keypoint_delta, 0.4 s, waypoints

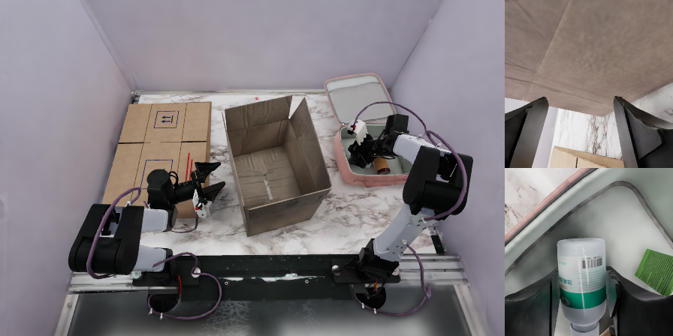R 382 826 523, -46 76 47, 60 -13 79, 45. L -105 735 390, 94 7 35, 11 86 -50, 74. Camera 854, 0 87 49, 100 0 0

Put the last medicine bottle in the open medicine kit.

R497505500522492535473501471 L500500500500504499499496503
